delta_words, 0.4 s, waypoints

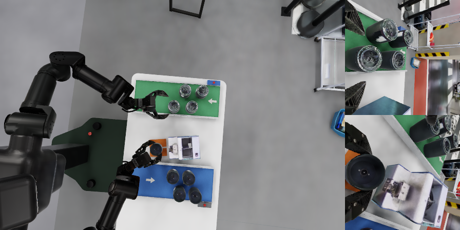R -90 1201 -97, 60 71 36, 51 1 -86, 69. L -15 1146 142, 82 57 3, 4 0 -100, 94. Camera 1283, -1 100 8, 100 1 0

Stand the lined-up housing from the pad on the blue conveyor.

R right 6 up 45 near 40 cw 5 tipright 1 close 41 L right 13 down 16 near 1 tipaway 0 close 1
